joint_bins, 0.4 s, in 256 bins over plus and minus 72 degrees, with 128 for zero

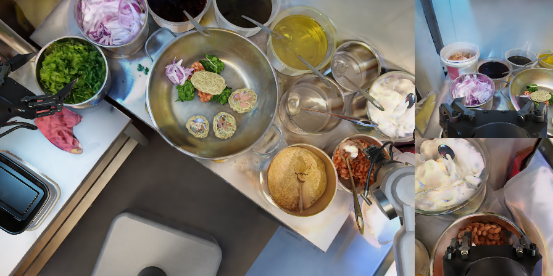R joints -139 -38 101 73 162 -25 68, 645 -413 74, 32 -20 -93, -63 -78 -5, 50. L joints 53 31 -25 -114 -123 24 -5, 549 334 295, 80 -20 -57, -24 -97 0, 88. Camera 448 54 949, 11 -5 -99, 33 -94 8

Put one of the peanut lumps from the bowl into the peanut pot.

128 128 128 128 128 128 128 132 128 128 128 128 128 128 128 251
